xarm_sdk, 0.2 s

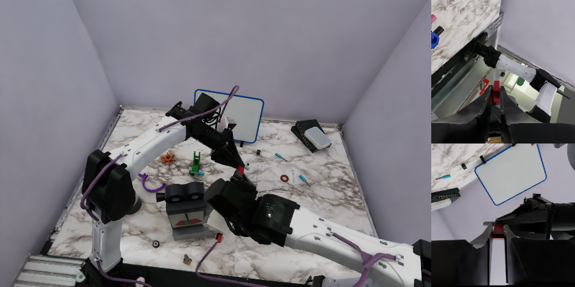R 254 -45 258, 76 16 -63, 18 88 44, 15. L 304 -49 258, -18 -87 -46, 15 -48 86, 10. Camera -77 5 810, 63 4 -78, 9 -100 3
right.set_servo_cartesian([254.1, -45.1, 258.2, 144.8, 39.6, 144.2])
right.set_gripper_position(145)
left.set_servo_cartesian([303.9, -49.1, 258.1, 118.0, 12.6, -4.7])
left.set_gripper_position(96)

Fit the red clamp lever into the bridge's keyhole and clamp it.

right.set_servo_cartesian([254.5, -46.1, 259.2, 144.9, 39.6, 144.2])
right.set_gripper_position(26)
left.set_servo_cartesian([302.5, -48.5, 257.9, 118.0, 12.5, -4.8])
left.set_gripper_position(237)
